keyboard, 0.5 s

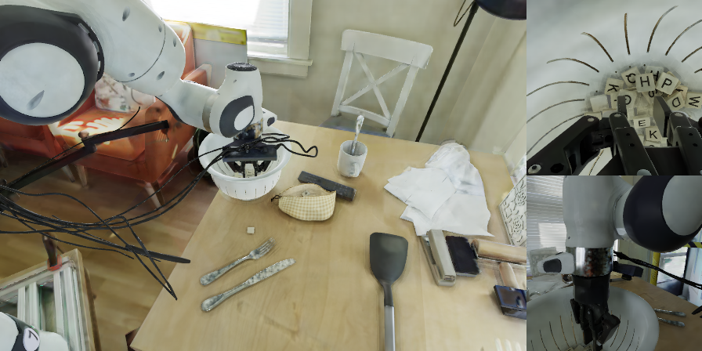R -53 623 636, 0 100 0, -100 0 -3, 30. Camera 688, -2 70 72, 100 2 0

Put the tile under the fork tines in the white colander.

> r83 x1
